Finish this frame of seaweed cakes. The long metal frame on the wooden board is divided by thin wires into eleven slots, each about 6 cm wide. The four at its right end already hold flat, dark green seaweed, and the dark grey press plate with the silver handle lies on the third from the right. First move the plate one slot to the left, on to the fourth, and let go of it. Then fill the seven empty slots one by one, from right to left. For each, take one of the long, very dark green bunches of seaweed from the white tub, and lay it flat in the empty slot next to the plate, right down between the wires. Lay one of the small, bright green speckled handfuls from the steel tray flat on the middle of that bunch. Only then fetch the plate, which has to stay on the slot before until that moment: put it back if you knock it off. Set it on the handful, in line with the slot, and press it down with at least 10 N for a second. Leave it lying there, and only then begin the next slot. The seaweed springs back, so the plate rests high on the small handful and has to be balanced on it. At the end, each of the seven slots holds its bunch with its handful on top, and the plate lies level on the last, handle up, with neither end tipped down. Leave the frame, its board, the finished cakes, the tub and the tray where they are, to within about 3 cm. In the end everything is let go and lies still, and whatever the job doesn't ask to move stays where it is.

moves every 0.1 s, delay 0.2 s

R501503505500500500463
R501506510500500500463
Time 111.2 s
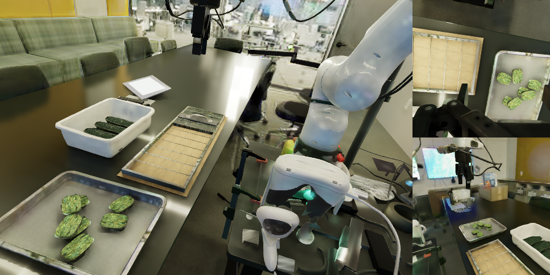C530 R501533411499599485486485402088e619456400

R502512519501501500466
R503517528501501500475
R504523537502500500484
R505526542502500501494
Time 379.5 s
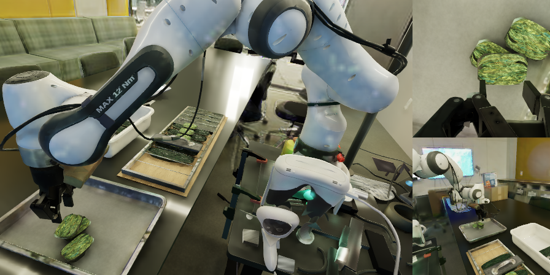C530 R425626354498600501497501400048e528504379

hold
hold
hold
hold
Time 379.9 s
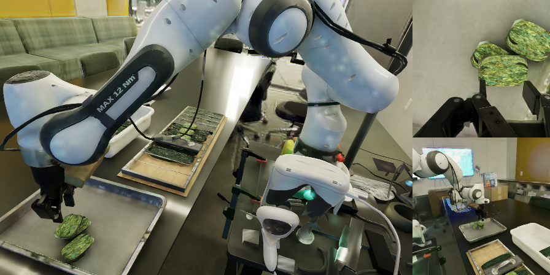C530 R426626355499600501497501400048e529503379

hold
R500501499499504500516
R500501498499509500516
R500501498499517500513
R500501497499522500500
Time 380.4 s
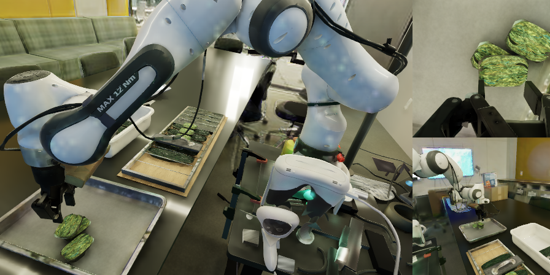C530 R426626355499600501495501400056e529503379

R500501496499526500500
R500502496500527500500
R500502496500528500500
R500503496499528500500
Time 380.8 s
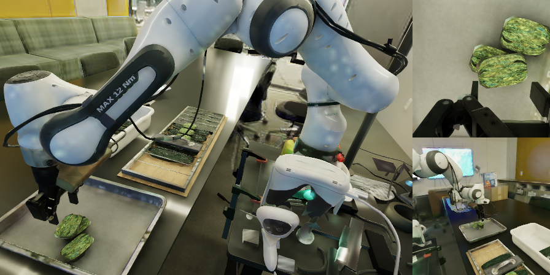C530 R426626355499600501476501403065e529503378

R500504496499528500500
R500505496499528500500
R500505496499528500500
R499506495499528500500
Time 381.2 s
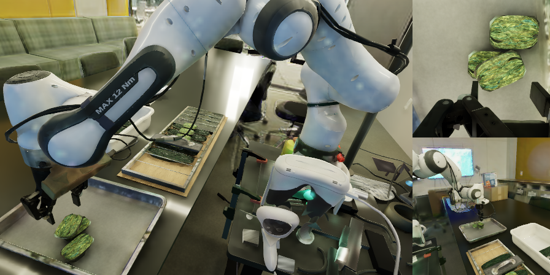C530 R427626354498600501451500413065e530503376

R499507495499528499500
R499508495499528499500
R498509495499528500500
R497509494500528500500
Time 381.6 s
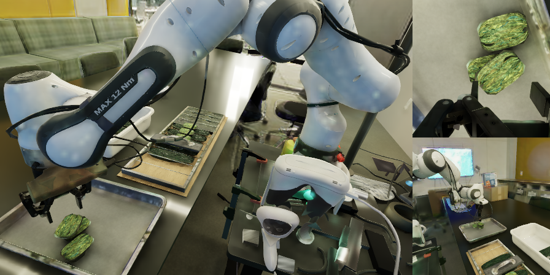C530 R427626354499600501429500430065e531503374

R497510494500528500500
R497510493500528500500
R496511493499528500500
R495511493499527500500
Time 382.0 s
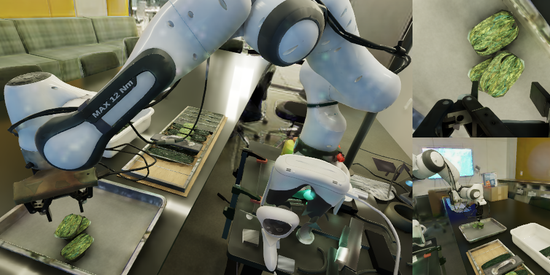C530 R428627354499600502412500452065e531504372

R495512493499527500500
R494512492499527500500
R494516492499527500500
R494520491500525500500
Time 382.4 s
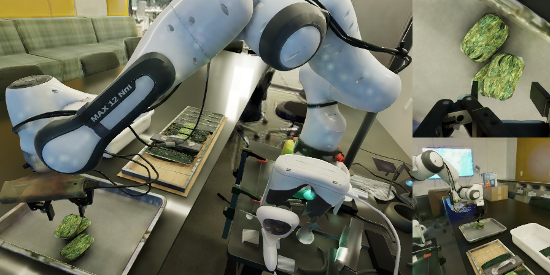C530 R428628353500600502403500474065e532504371

R493518491500518500500
R492518491500510500500
R491517492499505500500
R491517492499503501500
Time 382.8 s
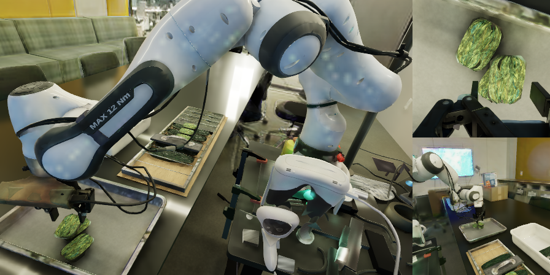C530 R429631353501600502400501500065e532507369

R491517493
R491517492
R490517492
R489515492
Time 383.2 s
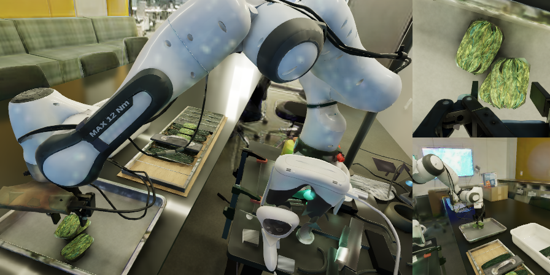C530 R430634353501600502400501502065e531509368

R489513492
R488510492
R488509492
R488508492
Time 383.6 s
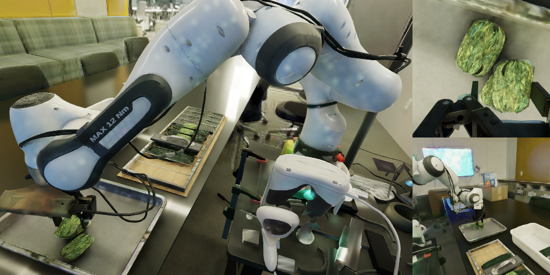C530 R430636353502600503400502502065e531510368

R488508492
R490508493
R492506496
R495503498
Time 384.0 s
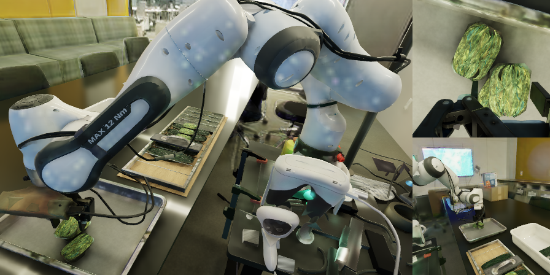C530 R429637352501600502400501503065e531511368

R497500499
R499498499
R501497500
R502498500
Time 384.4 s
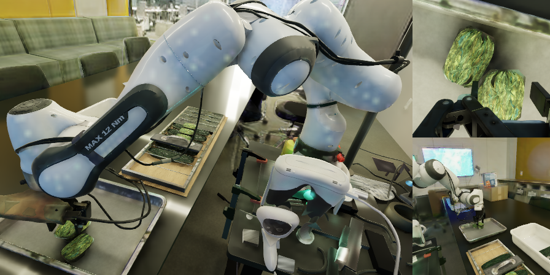C530 R427639351500600501400500503065e530514368

R503499501
R503499501
R503499501
R503499501
R503499501
R503499501
R503499501
R503499501
R503499501
R503498500
R502498500
R502497500
R502497499
R502498499
hold
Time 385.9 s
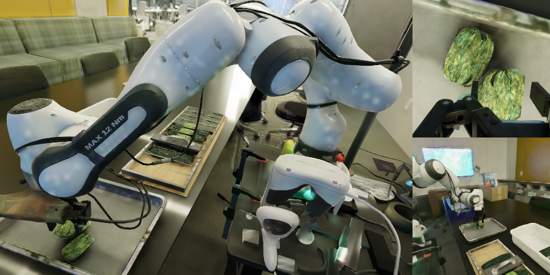C530 R427638352500600501400500503065e530514368

hold
R501501499500499499460
R501500498500499499460
R500500499500499500460
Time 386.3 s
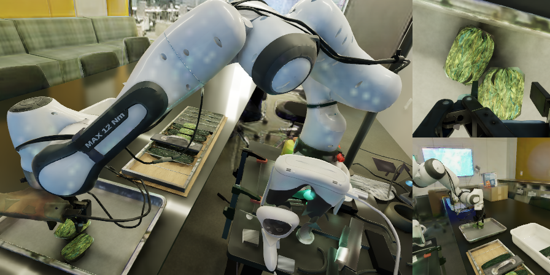C530 R427638352500600501400500504065e530514368

R498499499500499500460
R498499500500500500460
R499500500500500500464
R498492500500500500464
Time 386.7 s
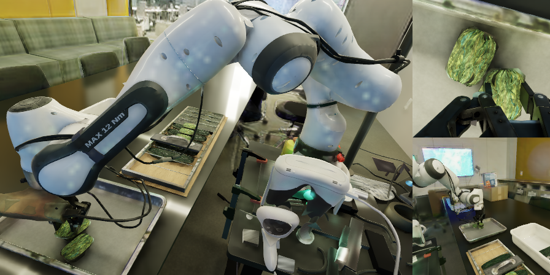C530 R427638351500600501400500504037e530513368

R498485500500500500464
R499471501
R500460503500499500490
R507457514501495500490
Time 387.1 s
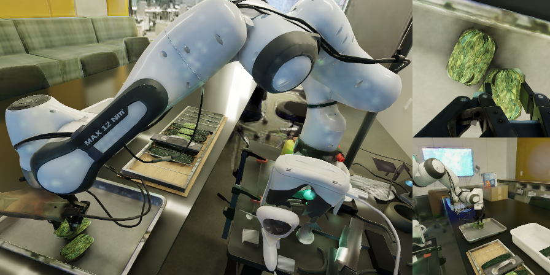C530 R427637351501600501400500504037e530513368

R514459525502492500490
R523472536502488500490
R528485543502485500490
R530494546502484501490
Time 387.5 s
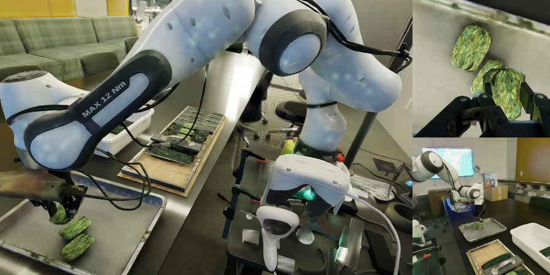C530 R427625353500600499400500500037e532505370

R529499547502483502490
R528499547502483502490
R527498546501482502490
R526497545501482502490
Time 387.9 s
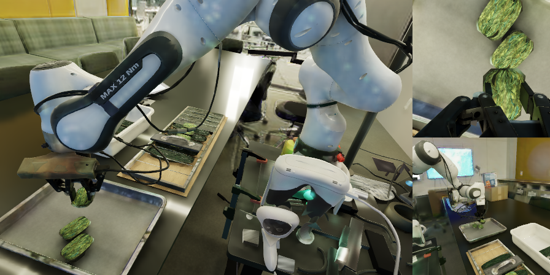C530 R435623365501600501401501485037e536495373

R525496544500482503490
R524495543500483503490
R524495543500483503490
R523495543501483503490
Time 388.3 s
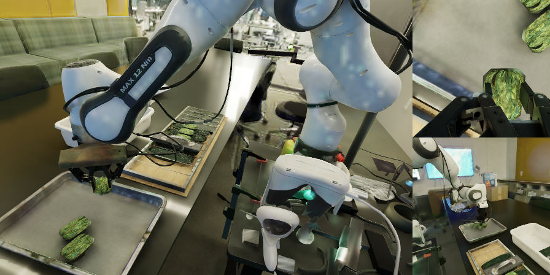C530 R442624376501600502405502470037e538489377

R523495543501482503490
R522495542501482503490
R521495543500483503490
R521495543500483503490
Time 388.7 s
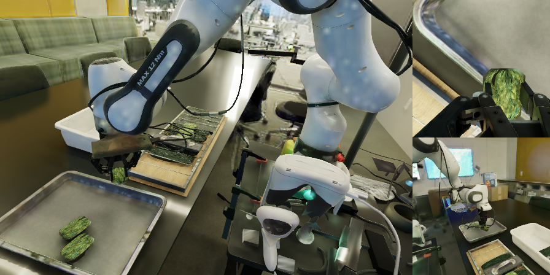C530 R450624390501600502412502453037e540483384

R520495544500483503490
R520495544501483503490
R520494544501483503490
R519495544501483503490
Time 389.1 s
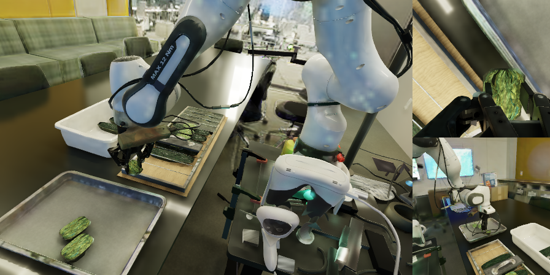C530 R458625402501600501421501439037e542479390

R519495544501483504490
R518495545501483504490
R519495545501483504490
R518495545501482503490
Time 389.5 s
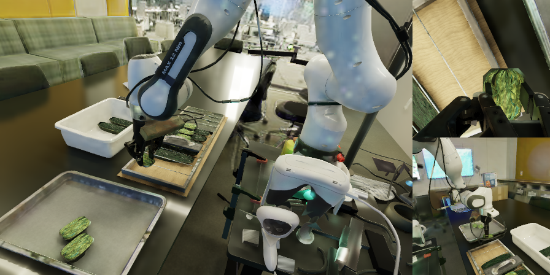C530 R464625413500600501431501428037e543476396

R518495545501482503490
R517495545501483503490
R517495545501483504490
R516495543502484504490
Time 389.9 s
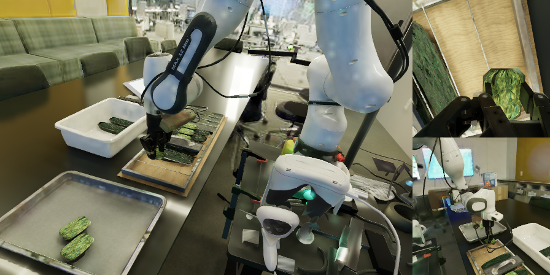C530 R473625427500600500446500416037e545473404

R514495539502486504490
R511495534502488503490
R504495524502492503490
R501495521502493503490
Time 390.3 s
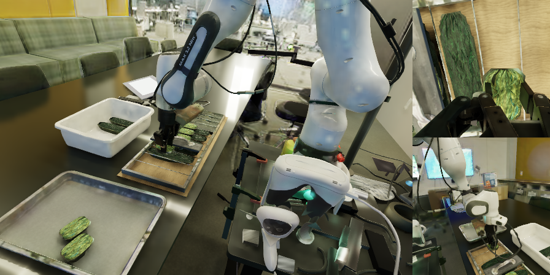C530 R479625438499600500459500409037e547471410

R500495519502493503490
R500495519502494503490
R500496520502495503490
R500496520502495503490
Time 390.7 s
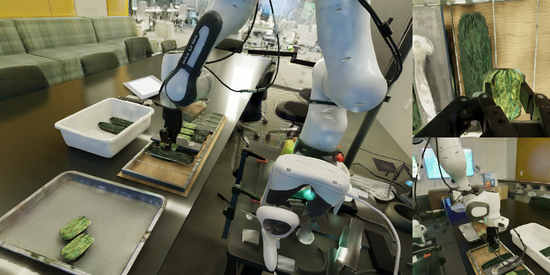C530 R482625442499600500465499406037e549471413

R499496519502496503490
R499496518502496503490
R499495518502496503490
R497495515502497503490
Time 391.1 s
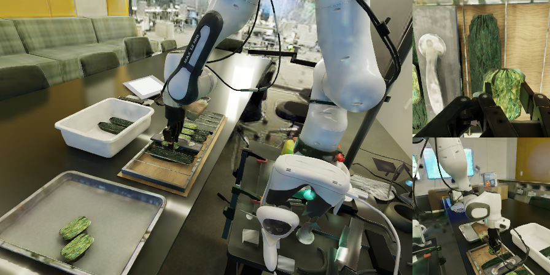C530 R484625445499600499469499405037e549470415

R496495513502498503490
R495496511502499503490
R494496511502499503490
R494496511502499503490
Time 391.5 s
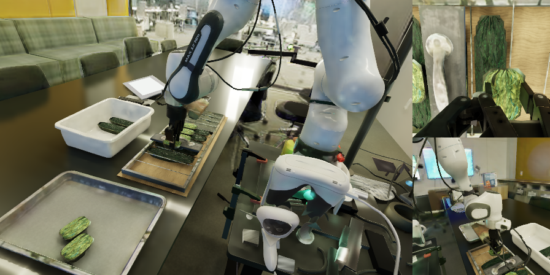C530 R485625446499600499472499404037e550470416

R494496511502499503490
R496496509502500503490
R497498506
R498499502
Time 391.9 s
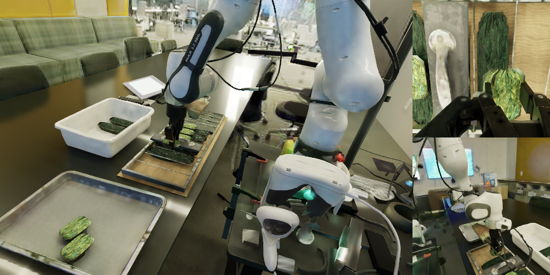C530 R484625448497600500472499404037e550470416

hold
hold
hold
hold
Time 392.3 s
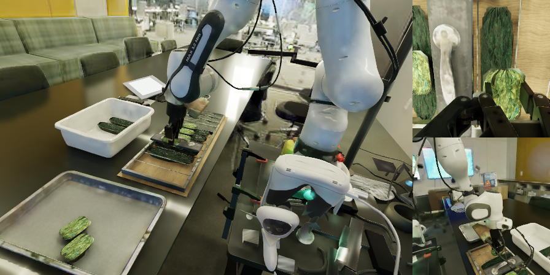C530 R483624449495600501472500404037e550470417

hold
R502509501
R502517501501500500490
R502522501
R501521501
R500522502501501500490
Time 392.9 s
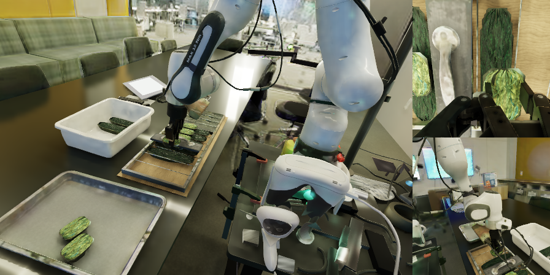C530 R483625449495600501472500404037e550470417

R499521503
R499520503501501500490
R499519502
R498518502
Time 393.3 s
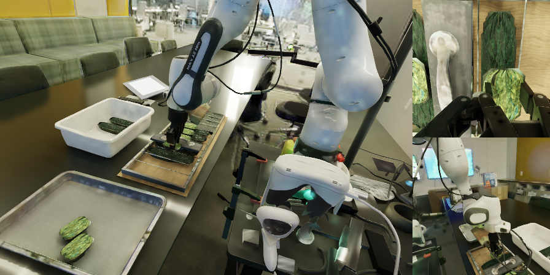C530 R484629448495600503473501404037e548472417

R497518502501501501490
R497518502
R497516502
R498513502
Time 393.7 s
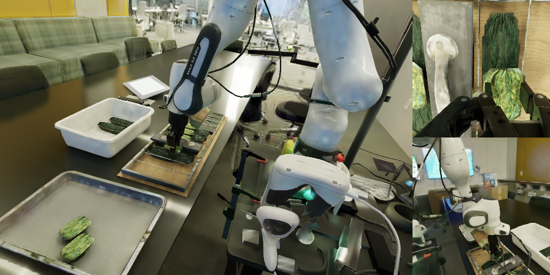C530 R485632449494600504473502404037e545474418

R497510502
R497508502
R497508502
R497508502
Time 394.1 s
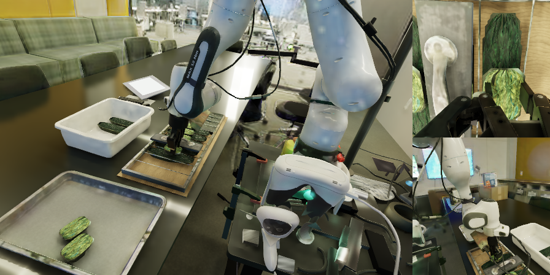C530 R485634449494600504473503404037e544476418

R496507502
R496506502
R496504501
R497502501
hold
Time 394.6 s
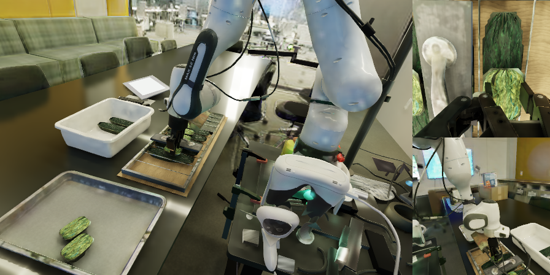C530 R485636449494600504472502404037e543477419

hold
hold
R501498499
R502498499
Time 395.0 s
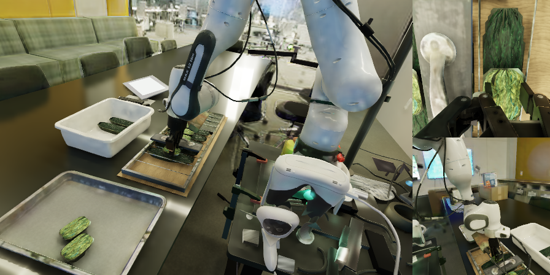C530 R484636449494600504472502404037e542477419

R502498499
R502498499
R502498499
R502498499
R502498499
R502498499
R502498499
R502498499
R502498499
R501498500
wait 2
R501499500500500500514
R501500500500500499511
R500500500500500499511
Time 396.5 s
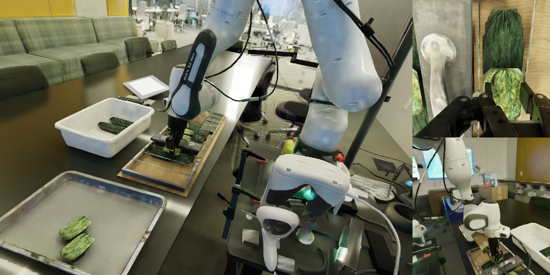C530 R484636449494600504472502404037e542477419

R500500500500500499505
R500495500
R500490500
R500480499
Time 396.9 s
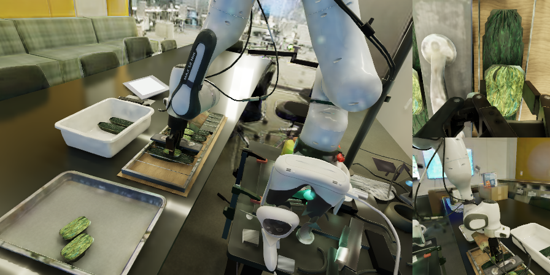C530 R484636449494600504472502404048e543477419

R500473498
R501469500
R503467503
R505475512500501498500
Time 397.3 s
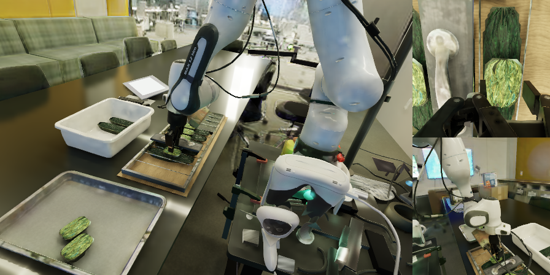C530 R484632449494600504472502404048e545475417

R506482520499501497500
R506491527499501496500
R505497532499500496500
R502501536499499496500
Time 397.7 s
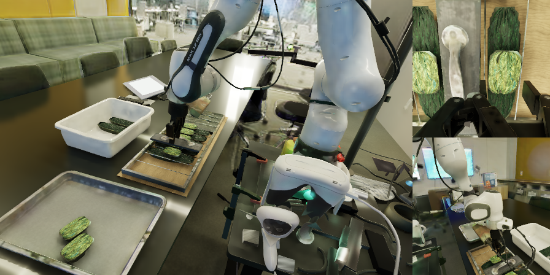C530 R484623452495600503471501404048e551470417

R500503537499499496500
R498504528499499497500
R496512523
R496519519
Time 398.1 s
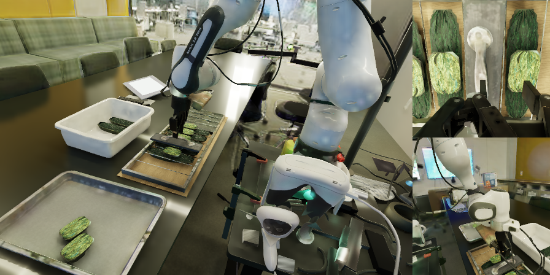C530 R486621459497600501470500405048e552469419

R495523516500499497500
R494524513
R493523510
R492522507
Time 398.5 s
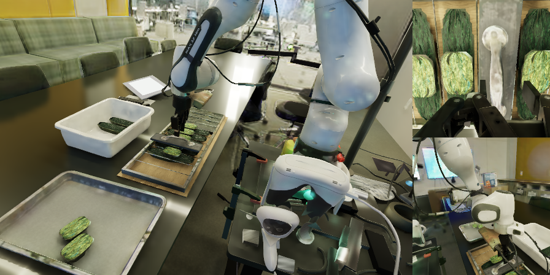C530 R487623465499600500470500404048e551471422

R492520505
R492520505
R492519506
R492517506
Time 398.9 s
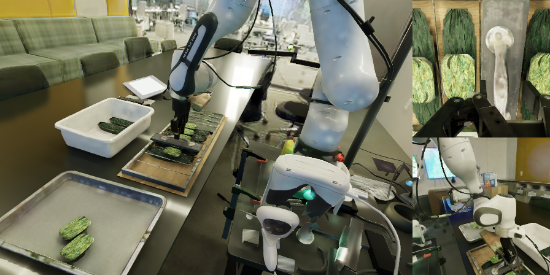C530 R488626465500600499471500404048e548473423

R492514507
R491512507
R491510506
R491510506
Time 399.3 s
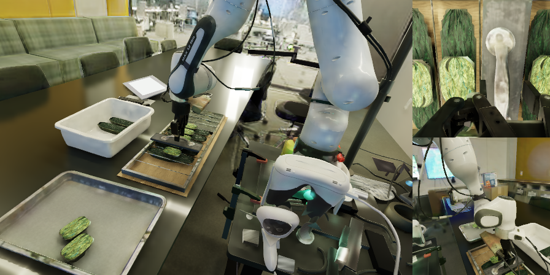C530 R488629465501600499471500404048e547475424

R493509505
R496508504
R497504502
hold
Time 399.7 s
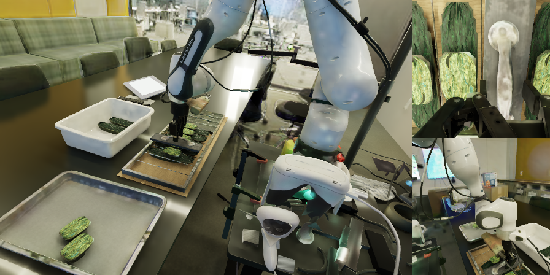C530 R486631467500600500471500404048e545476425

hold
R501497499
R502498499
R502498499
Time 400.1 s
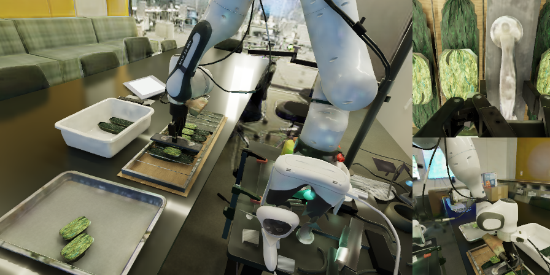C530 R485632467500600500471500404048e544477425

R502498499
R502498499
R502498499
R502498499
R502498499
R502498499
R502498499
R502498499
R502498499
R502498499
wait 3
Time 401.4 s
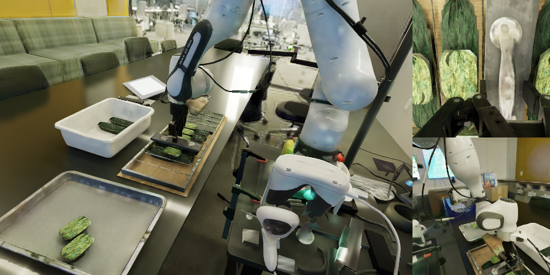C530 R486631467500600500471500404048e545477425

hold
hold
R499501500500500500460
R499500500500500500460
R499500500500500500460
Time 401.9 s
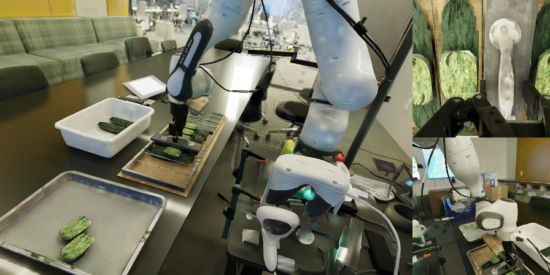C530 R486631467500600500471500404046e545477425

R499500500500500500466
R499500500500500500475
R499499500500500500481
R499494500500500500481
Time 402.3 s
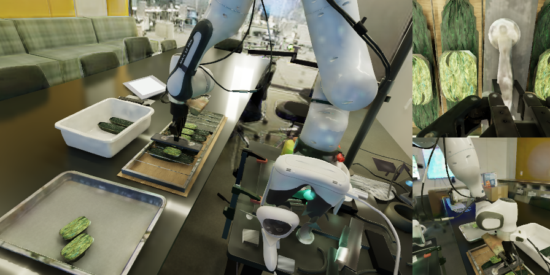C530 R486631467500600500471500404019e545477425

R500489500500500500481
R499482497
R499477492
R498480484
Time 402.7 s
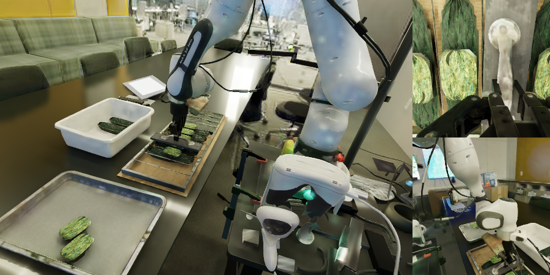C530 R485630467500600500471500404019e545476425

R498484477500499499490
R498490473
R498494472
R499496480
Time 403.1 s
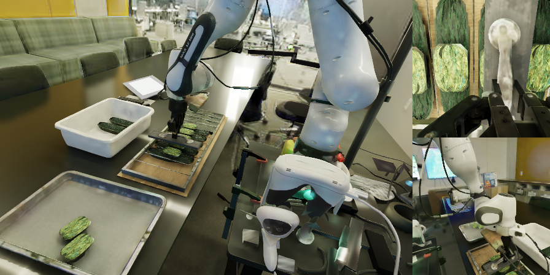C530 R484626463499600499473499404019e547474423

R499497483
R498497486
R498496486
R498496489
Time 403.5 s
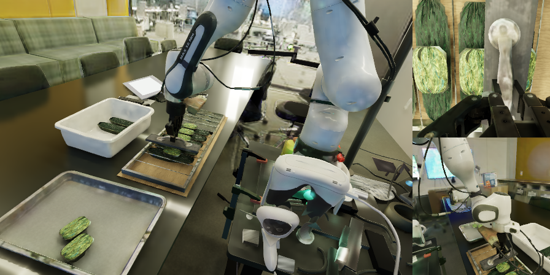C530 R483626456500600499474498404019e548473420

R499499492
R499501495
R499504496
R498506497
